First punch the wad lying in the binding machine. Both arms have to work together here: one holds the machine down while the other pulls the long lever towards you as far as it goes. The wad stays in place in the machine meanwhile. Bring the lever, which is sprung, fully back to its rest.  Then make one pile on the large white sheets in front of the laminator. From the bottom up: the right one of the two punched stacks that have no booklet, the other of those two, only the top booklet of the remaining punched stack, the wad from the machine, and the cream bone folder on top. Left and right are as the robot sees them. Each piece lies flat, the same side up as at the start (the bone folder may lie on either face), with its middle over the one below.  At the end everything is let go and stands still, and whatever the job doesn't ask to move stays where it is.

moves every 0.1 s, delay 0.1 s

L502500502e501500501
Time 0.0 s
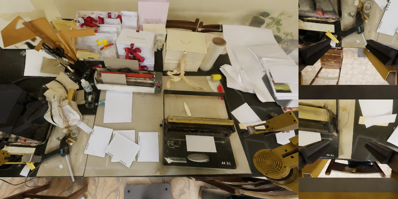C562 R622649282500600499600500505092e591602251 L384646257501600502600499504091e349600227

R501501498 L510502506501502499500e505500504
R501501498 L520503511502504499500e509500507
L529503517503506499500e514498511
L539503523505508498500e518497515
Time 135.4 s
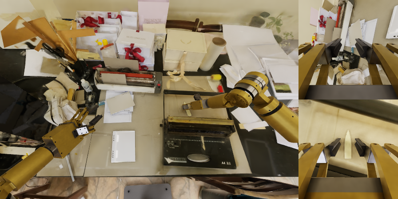C562 R562674331491593537598501522043e626591258 L444641308527557577520575437040e359616219

R500502500
R500502500
R500503500
R500502500
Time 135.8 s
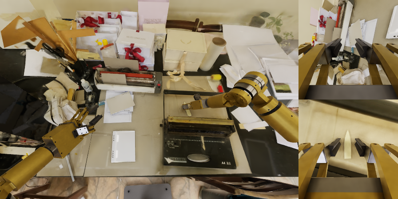C562 R562675331491593536598501521043e625592258 L444641308527557577520575437040e359616219

R500502500
R500502500
R500503500
R500503500
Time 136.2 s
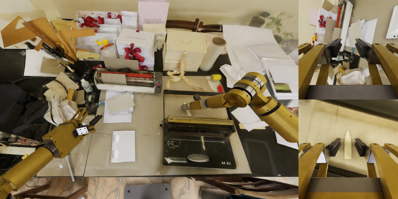C562 R561675331491593536598501521043e625592258 L444641308527557577520575437040e359616219

R500502500
R500502500
R500503500
R500502500
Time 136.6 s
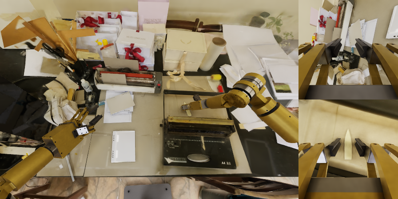C562 R561676331491593536598502521043e625592258 L444641308527557577520575437040e359616219

R500502500
R500503500
R500503500
R500500500
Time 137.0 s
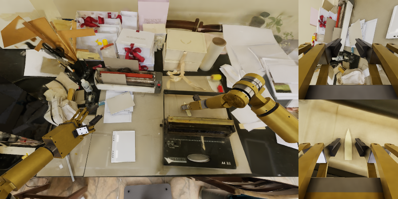C562 R561677331490593536598502521044e625593258 L444641308527557577520575437040e359616219

R500500500
hold
R500500499
R500499499
hold
R501499500500500500495
R501499499501500499495
R501499499501500499494
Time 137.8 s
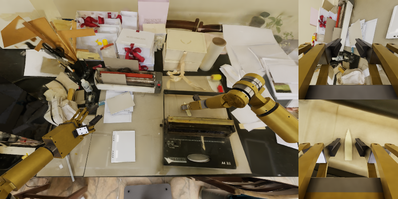C562 R561677331491593537598502521042e625593258 L444641308527557577520575437040e359616219

R499499499500500500494
R500500500500500500494
R500500500500500500494
R500500500500500500494
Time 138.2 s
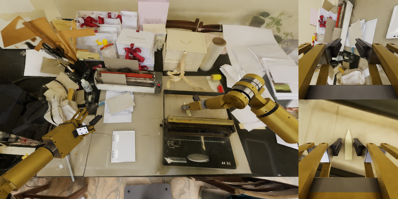C562 R561676331491592537598501521034e625593258 L444641308527557577520575437040e359616219

R500500500500500500494
R500500499500500500494
R500500499500500500494
R500500500500500500494
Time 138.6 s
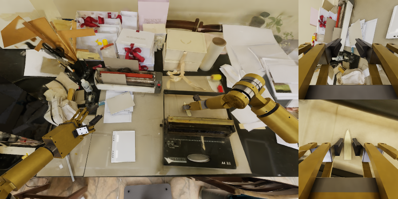C562 R562676331492592537598500521027e625593258 L444641308527557577520575437040e359616219

R500500500500500500494
R500500500500500500494
R500500500500500500494
R500500500500500500494
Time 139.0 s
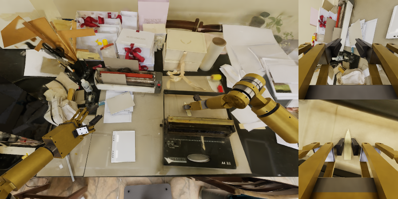C562 R562676331492592537598500521021e625592258 L444641308527557577520575437040e359616219

R499500500500500500495
R499500499500500500495
R500495499500500500507
R500490500
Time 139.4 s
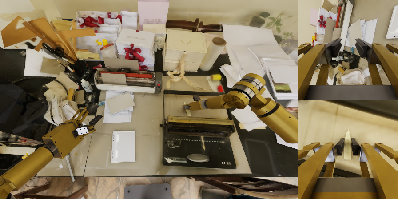C562 R561676331491592537598501521021e625592258 L444641308527557577520575437040e359616219

R500480501
R500472501
R498461502
R497453503
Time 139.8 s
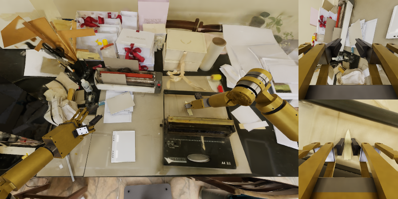C562 R562668330492593536598500522021e625588260 L444641308527557577520575437040e359616219

R491449504
R486448503
R481458503
R480469503
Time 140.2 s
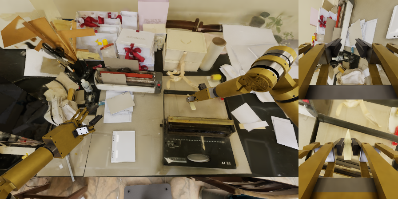C562 R558649330492593537598500521021e622579263 L444641308527557577520575437040e359616219

R487484501
R495494501
hold
hold
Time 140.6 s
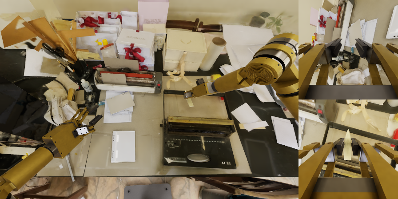C562 R553643330491592537598501522021e617575264 L444641308527557577520575437040e359616219

hold
R495500496
R490500493
R487500492500501500500
R487500492
R487499492
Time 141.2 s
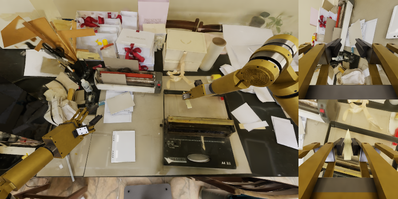C562 R550643328492592537598501520021e615575263 L444641308527557577520575437040e359616219

R490500494
R490500494500501500500
R489500493
R487499492
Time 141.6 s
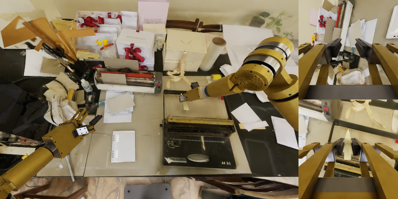C562 R546643325492593537598501519021e611575263 L444641308527557577520575437040e359616219

R487500491500501500500
R487500491
R486500492
R486500492500501500500
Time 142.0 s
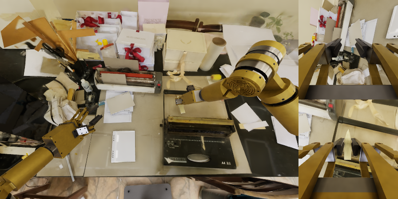C562 R541643321492593537598501518021e607576262 L444641308527557577520575437040e359616219

R488500492
R488500492
R488499492500501500500
R487499492
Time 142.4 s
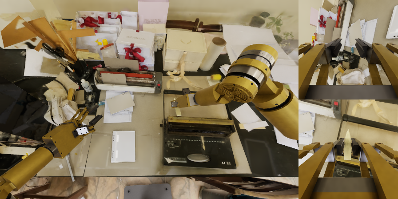C562 R536643318493593537599501517021e603576262 L444641308527557577520575437040e359616219

R487500492
R487500492500501500500
R487500492
R486500491
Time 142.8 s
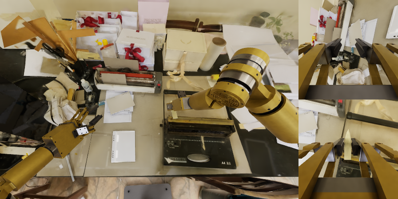C562 R532643315493593537599501515021e599575260 L444641308527557577520575437040e359616219

R488500492500501500500
R488500492
R487500492
R487500491500501501500
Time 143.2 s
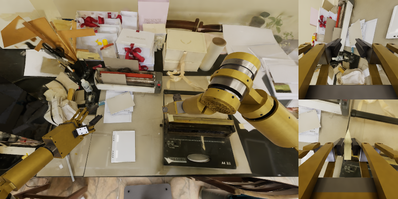C562 R527643311494593537599501514021e594575259 L444641308527557577520575437040e359616219

R487499491
R487500492
R487500492500501500500
R487500491
